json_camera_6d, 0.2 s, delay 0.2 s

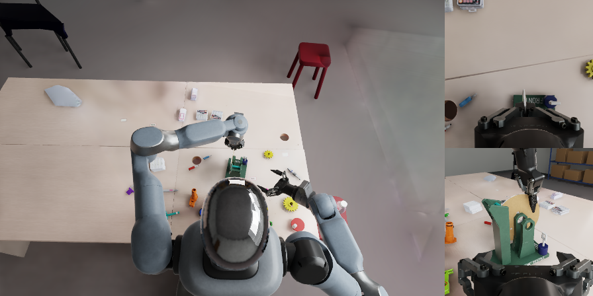R 193 139 1204, -69 -30 66, 66 -64 40, 103. L 59 8 1300, 2 33 94, 98 17 -8, 3. Camera 1247, 1 -52 -85
{"right": {"position": [0.193, 0.139, 1.204], "rotation": [-0.303, -0.712, -0.633, 0.660, -0.636, 0.399], "gripper": 0.103}, "left": {"position": [0.059, 0.008, 1.300], "rotation": [0.190, -0.928, 0.321, 0.982, 0.175, -0.077], "gripper": 0.003}}

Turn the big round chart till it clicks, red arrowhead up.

{"right": {"position": [0.193, 0.139, 1.204], "rotation": [-0.303, -0.713, -0.632, 0.662, -0.635, 0.399], "gripper": 0.103}, "left": {"position": [0.060, 0.009, 1.288], "rotation": [0.183, -0.976, 0.115, 0.981, 0.175, -0.079], "gripper": 0.000}}
